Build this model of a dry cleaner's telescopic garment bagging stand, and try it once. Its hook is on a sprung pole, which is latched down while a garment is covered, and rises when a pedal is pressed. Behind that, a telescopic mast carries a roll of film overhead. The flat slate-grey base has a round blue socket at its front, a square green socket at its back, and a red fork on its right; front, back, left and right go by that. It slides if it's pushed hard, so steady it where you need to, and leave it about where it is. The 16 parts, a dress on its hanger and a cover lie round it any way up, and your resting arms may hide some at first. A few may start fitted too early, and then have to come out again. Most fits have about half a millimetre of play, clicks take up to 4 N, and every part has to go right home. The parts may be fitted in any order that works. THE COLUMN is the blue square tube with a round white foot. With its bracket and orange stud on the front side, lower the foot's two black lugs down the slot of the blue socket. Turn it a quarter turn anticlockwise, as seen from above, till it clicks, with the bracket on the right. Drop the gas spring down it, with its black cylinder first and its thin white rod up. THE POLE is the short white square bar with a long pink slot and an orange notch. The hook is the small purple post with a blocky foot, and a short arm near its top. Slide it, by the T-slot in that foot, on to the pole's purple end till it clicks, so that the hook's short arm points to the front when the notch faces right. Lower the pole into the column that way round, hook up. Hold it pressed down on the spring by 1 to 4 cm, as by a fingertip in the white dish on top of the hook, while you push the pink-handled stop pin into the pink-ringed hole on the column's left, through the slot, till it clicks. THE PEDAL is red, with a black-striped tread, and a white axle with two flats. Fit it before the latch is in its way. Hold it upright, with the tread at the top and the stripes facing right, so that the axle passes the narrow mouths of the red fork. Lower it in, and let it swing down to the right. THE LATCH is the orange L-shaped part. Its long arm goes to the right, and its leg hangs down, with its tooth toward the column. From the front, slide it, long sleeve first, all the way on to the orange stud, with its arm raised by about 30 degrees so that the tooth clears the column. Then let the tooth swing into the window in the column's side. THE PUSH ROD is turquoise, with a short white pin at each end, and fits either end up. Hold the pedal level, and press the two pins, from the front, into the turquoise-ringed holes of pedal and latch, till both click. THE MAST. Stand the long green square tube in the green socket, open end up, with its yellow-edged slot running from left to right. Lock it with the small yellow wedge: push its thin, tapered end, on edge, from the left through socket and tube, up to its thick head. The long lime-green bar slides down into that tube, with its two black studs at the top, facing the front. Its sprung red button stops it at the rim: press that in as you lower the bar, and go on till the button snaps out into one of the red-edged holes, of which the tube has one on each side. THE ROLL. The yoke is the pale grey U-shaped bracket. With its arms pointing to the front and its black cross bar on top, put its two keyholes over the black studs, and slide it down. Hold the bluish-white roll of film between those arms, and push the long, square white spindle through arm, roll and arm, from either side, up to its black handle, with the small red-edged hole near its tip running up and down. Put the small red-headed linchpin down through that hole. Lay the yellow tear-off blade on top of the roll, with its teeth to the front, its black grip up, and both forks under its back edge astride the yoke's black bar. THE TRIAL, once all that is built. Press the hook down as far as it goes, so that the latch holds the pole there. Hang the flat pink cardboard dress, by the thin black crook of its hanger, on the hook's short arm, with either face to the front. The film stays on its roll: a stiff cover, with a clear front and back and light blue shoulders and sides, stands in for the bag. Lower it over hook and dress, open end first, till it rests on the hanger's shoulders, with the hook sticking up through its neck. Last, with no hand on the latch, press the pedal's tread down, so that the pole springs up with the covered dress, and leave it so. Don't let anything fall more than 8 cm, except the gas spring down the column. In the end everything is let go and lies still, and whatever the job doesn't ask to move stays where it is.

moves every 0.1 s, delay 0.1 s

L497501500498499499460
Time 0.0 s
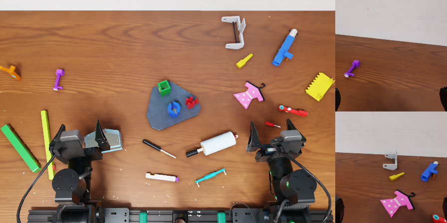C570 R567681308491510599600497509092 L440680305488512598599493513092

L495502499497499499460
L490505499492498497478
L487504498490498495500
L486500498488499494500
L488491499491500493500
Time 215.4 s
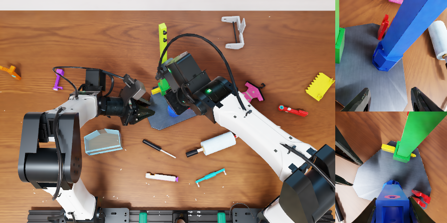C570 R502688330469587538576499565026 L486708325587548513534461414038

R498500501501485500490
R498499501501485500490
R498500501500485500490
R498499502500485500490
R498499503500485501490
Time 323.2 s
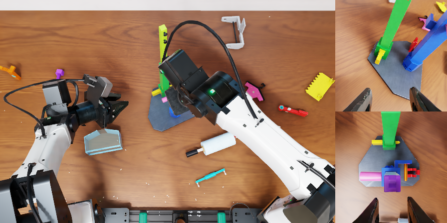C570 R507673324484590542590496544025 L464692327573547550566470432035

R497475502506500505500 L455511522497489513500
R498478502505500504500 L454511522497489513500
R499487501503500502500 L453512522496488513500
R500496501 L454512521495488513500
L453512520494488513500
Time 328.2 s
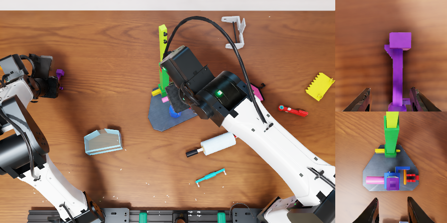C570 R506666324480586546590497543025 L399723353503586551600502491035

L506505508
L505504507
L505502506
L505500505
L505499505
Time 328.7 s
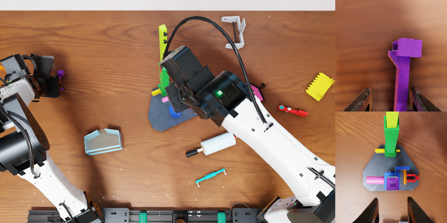C570 R506666324480586546590497543025 L399724354503586551600502491035

L505499505
L504500504
L502500502
hold
hold
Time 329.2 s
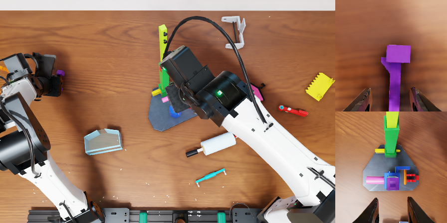C570 R506666324480586546590497543025 L400724355503586551599502490035

L500500501500500500465
L500500500500500500465
L500500500500500500489
L500500500500500500493
L500500500500500500493
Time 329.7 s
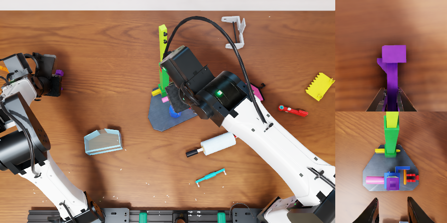C570 R506666324480586546590497543025 L400724356503586551599503490009

L500500500500500500493
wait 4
R500499499501498499500 L500497500
R499498499502496499500 L500494500
R498496497505492497500 L503484498
R496493495508487496500 L507475495499501499493
R496490494509485496500 L517468489498501497493
R498485493511484496500 L525461485498502495493
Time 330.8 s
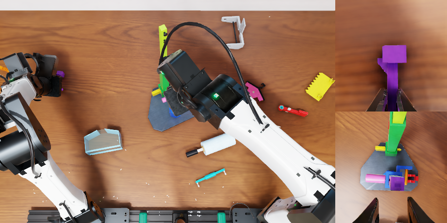C570 R505669323480586546585491552025 L402723353506588547599499489008

R499483495510486497500 L526460487500502496493
R498484494510486497519 L530465483500503494493
R498486495510487497519 L535474477498503492493
R498487494509486497509 L541480470496503490493
R499487496508489498500 L534485475497502492493
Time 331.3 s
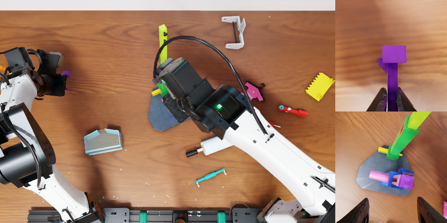C570 R504668321476583550574482565044 L413713347513590543599492486008

R498486496508489498500 L534484475497502491493
R497487495508488498500 L536483472496502491493
R497487494509487498500 L541482468495503490493
R498487495508490499500 L533484476497502491493
R498487494508489498500 L533485475497502491493
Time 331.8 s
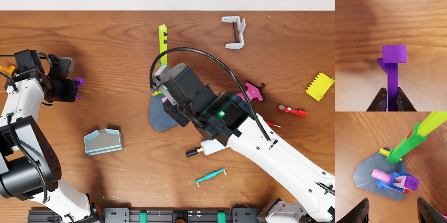C570 R503667320473581552565475572044 L424708341521590537597484484008

R497488494508488498500 L536486471495502490493
R497488494509486498500 L542484467494502489493
R498488495508489499500 L533485475497502491493
R498488494508488498500 L533485474497501491493
R496489493508487498500 L535486470495502490493
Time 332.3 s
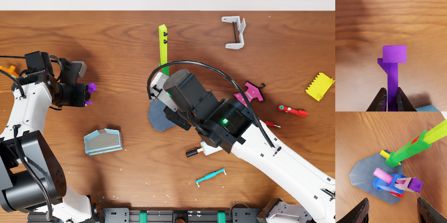C570 R503667319470578555553466578044 L436703334530590532595475482008

R495490492509485498500 L541484466494502489493
R496489493507488499500 L532487473496501491493
R496490493507487499500 L533487473496501490493
R494490493508486499500 L535487469494501490493
R494491491508484498500 L541485465493502489493
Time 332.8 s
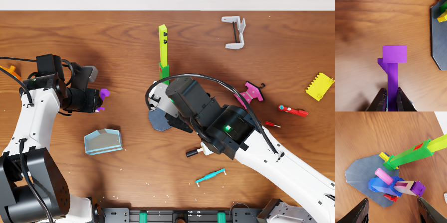C570 R502668318467575557540457581044 L448699326539589525592465481008

R495490491506487499500 L532487472495501490493
R495490492507487499500 L532488472494501490493
R494491492508486499500 L534489469493501490493
R494492490508484498500 L540487465492502489493
R494492491506487499500 L531488471494501490493
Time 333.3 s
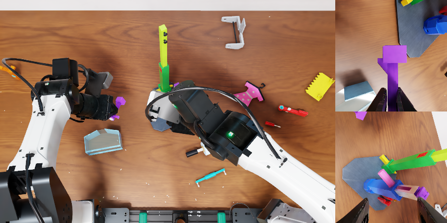C570 R501668316462573557525449582044 L461694318548586518587456480008

R493492491507486499500 L530488470494500490493
R493492491508484499500 L532488467493501489493
R494493490508483498500 L537486464492502489493
R493494489510480497500 L532487468492501490493
R492496488511478496500 L527490471492500491493
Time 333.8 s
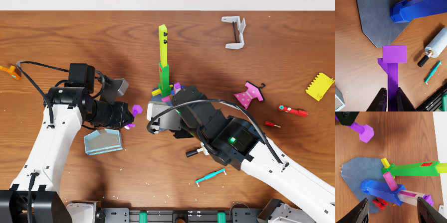C570 R500670314457571556509442581044 L474689310556582511582447479008

R492498487512476495500 L516495477493499493493
R493498488512475494500 L509498482495499495493
R492499487512474494500 L504500485496499496493
R492499487513474494500 L503500485496500497493
R491500487513474495500 L502500486497500497493
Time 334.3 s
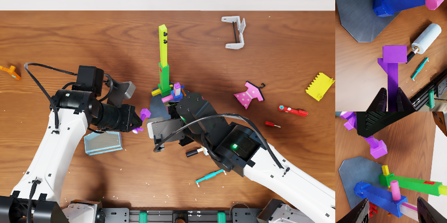C570 R498674310448568551479432570044 L479687307560580508579442482008

R491501487513474495500 L502500487498500497493
R491502487513474494500 L502499490
R491503487513474494500 L501499494
R490503490511478496500 L500500497
R488502493508482498500
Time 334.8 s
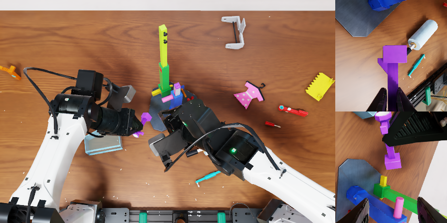C570 R495678307441567545456427552044 L480687304562578507578440483008

R488502496506487500500
R489504497504490500500
R493505496502492500500
R493503498501494501500
R492502500500496501500
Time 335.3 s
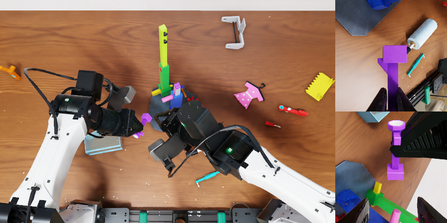C570 R493680306437566542448425541044 L480687304562578507578439483008

R491503500500497501500
R491502501500497502500
R493497500500497503500
R495497499500498502500
R496496498500498502500
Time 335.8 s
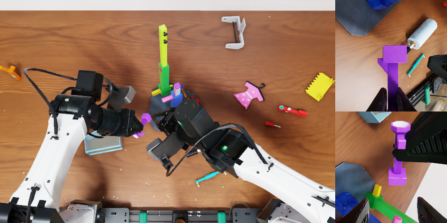C570 R491683307437566541447425540044 L480687304562578507578439483008

R496496498500498502500
R496496498500498502500
R496496498500498502500
R496496498500498502500
R496497498
R497497499
R498498499
R499498500
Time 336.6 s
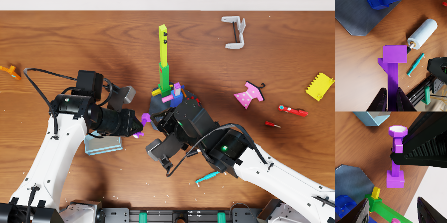C570 R490682307436565540447424539044 L480687304562578507578439483008

hold
R500498501
hold
R500498501
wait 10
R497501502
R495503503499500500500
R491508506
R488511508
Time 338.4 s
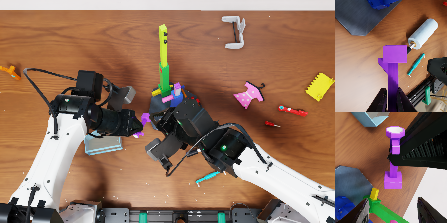C570 R490682307435565540448424539044 L480687304562578507578440483008

R487511508
R488510507498501500500
R492507504
R492506503
R493506503
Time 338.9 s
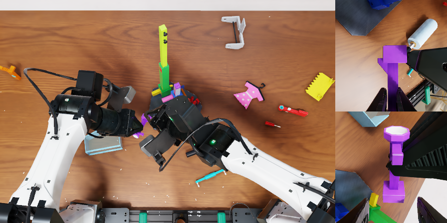C570 R486686310436566540447425539044 L480687304562578507578440483008

R492506503
R493507503
R493506503
R494506503
R495505503
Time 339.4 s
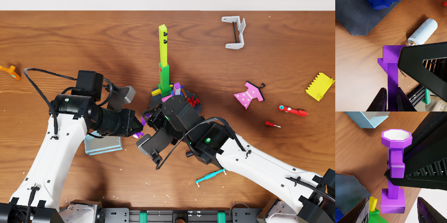C570 R483688311435565539447425539044 L480687304562578507578440483008

R495505503
R496503502
R497502501
R498502501
R498502501
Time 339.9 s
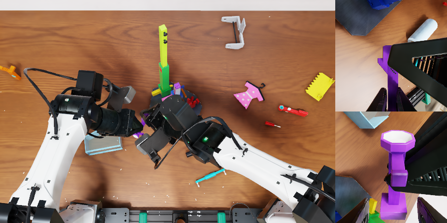C570 R483689312435566539447425539044 L480687304562578507578440483008

R498502501
R498501501
hold
hold
hold
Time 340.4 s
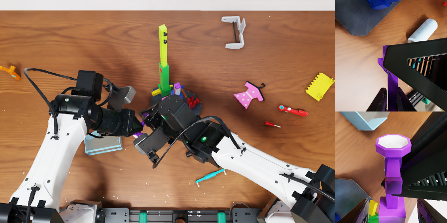C570 R482689312435566539448425540044 L480687304562578507578440483008

R501501500500500500460
R500501500500500500460
R500500500500499500480
R500500500500500500480
R500500500500500500480
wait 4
L500500500500500500514
L500500500500500500512
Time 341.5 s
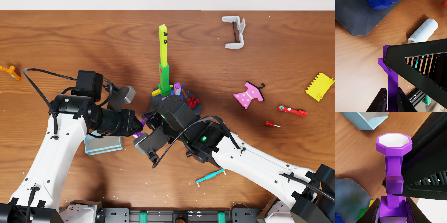C570 R482689312436566539448425541022 L480687304562578507578440483009

L500500500500500500509
hold
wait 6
L497497500
L493493501
L487483502
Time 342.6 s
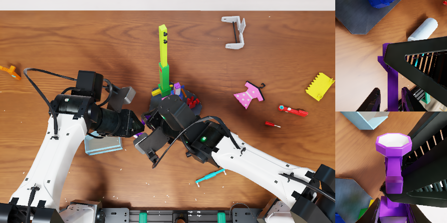C570 R482690312436566539448425541022 L479687303562578506578440484020

L482474503
R502500502 L482469508509502498500
R502500502 L483468511514503497500
R502500501 L490472513520505494500
R502500501 L495475515524507492500
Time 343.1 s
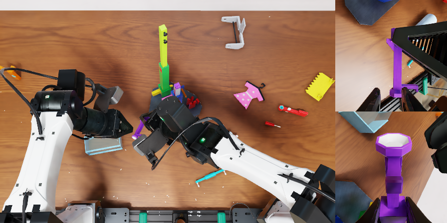C570 R481690311435566538447425540022 L472681301562578506578439485020

R505498501499503502490 L501480517525509491500
R509496501498505504490 L503485518526509491500
R516491497495509509490 L506491517524510491500
R523489492493512512490 L508493518523509491500
R526486489491514516490 L511495521523510491500
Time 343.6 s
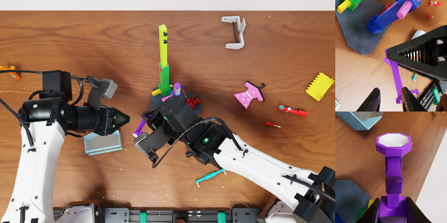C570 R483687312434563541454423544022 L471676308569568524571443458020

R526487489489516518490 L513496521522510491500
R525490490487517518490 L514498523522510492500
R524492490486517519490 L516501525521510492500
R523492492487517519490 L518505527518510492500
R523493493487517519490 L519509526515511493500
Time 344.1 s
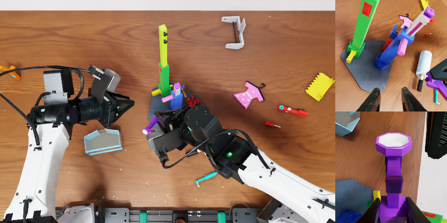C570 R492680310429551549483420558022 L474674320576552539562460433020

R522495495486518519490 L516509519509509494500
R522496497486518519490 L514509513506507495500
R521497499486519520490 L510505506503505496500
R521497500487519520490 L507505501500503497500
R519499500486518519490 L505504500498502498500
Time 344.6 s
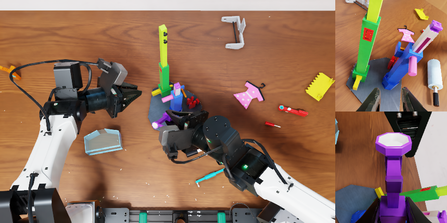C570 R498674309429540558516428568022 L478677327581543540555468423020

R518500500486518519490 L504503500498502498500
R516500502487518520490 L504503500499502498500
R516501503487519520490 L504503501499502498500
R515502504487518519490 L503502501
R514503504487518520490 L502501500
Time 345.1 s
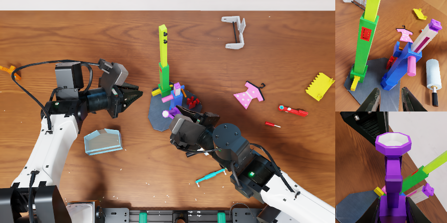C570 R504670312436531570551448569022 L479678327582542538553467422020

R513503505488518520490
R512504505487518520490
R510505505487518519490
R508506506488518519490
R506507508489517519490
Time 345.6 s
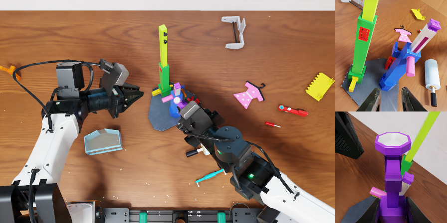C570 R507668315445526579573470561022 L479677327583542537552467422020

R505506509489516518490
R503506511490515516490
R500502511492513515490
R498497508495509512490
R498495507498506509490
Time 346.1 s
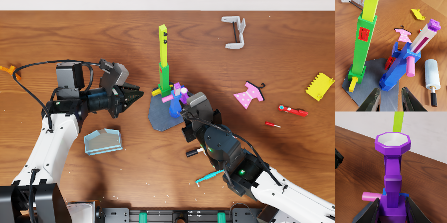C570 R509671320456527586588492547022 L479677327583542537552467422020

R497494506499503506490
R496496507499502504490
R496496508499502503490
R496497505
R497496506
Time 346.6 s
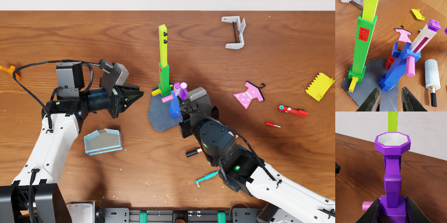C570 R507671322458527587590498544022 L479677327583542537552467422020

R498496506
R499496505
R500496504
R500496503
R499496502
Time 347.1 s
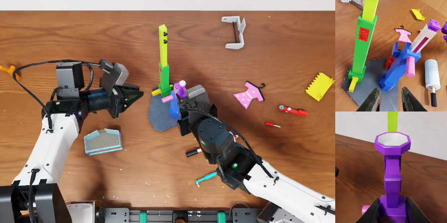C570 R507671324458527587590499544022 L479677327583542537552467422020

R499497502
R499497502
R500497501
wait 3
R499499501
R499500501500500499490
R498500502501499499490
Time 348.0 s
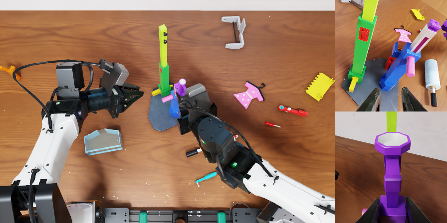C570 R506670324458526587590499543022 L479677327583542537552467422020

R497502504
R497503503
R497503502500499497490
R497501501501499497490
R498501500
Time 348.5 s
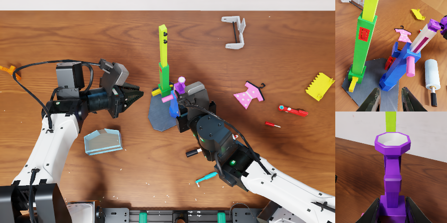C570 R506670325459525587590500543022 L479677327583542537552467422020

R499503499
R499502499
R499502499
R499502499
R499502499
